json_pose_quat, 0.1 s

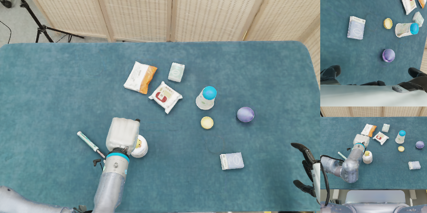R 310 -382 215, 46 40 -79, 79 23 57, 102, tips -19 75 129, -32 165 125, -32 79 85, -47 75 74, -63 69 70. L 393 73 141, 4 -2 -100, 95 -31 4, 63, tips 3 87 123, 20 141 139, 27 74 102, 42 71 88, 56 65 74. Camera 219 -23 846, 37 1 -93, 1 -100 0
{"right": {"position": [0.310, -0.382, 0.215], "rotation": [0.079, 0.535, 0.782, 0.312], "gripper": 0.102, "thumb": [-0.019, 0.075, 0.129], "index": [-0.032, 0.165, 0.125], "middle": [-0.032, 0.079, 0.085], "ring": [-0.047, 0.075, 0.074], "little": [-0.063, 0.069, 0.070]}, "left": {"position": [0.393, 0.073, 0.141], "rotation": [0.021, 0.809, 0.587, 0.009], "gripper": 0.063, "thumb": [0.003, 0.087, 0.123], "index": [0.020, 0.141, 0.139], "middle": [0.027, 0.074, 0.102], "ring": [0.042, 0.071, 0.088], "little": [0.056, 0.065, 0.074]}}

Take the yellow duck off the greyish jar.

{"left": {"position": [0.393, 0.066, 0.139], "rotation": [0.009, 0.812, 0.584, 0.004], "gripper": 0.061}}
